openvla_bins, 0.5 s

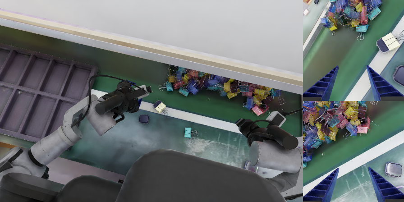R 379 105 781, 22 -20 96, 74 67 -3, 71. L -59 -40 856, 44 -30 85, 37 92 13, 68. Camera 876, 0 -32 -95

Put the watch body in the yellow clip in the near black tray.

144 152 121 108 117 177 173 146 138 129 117 91 188 167
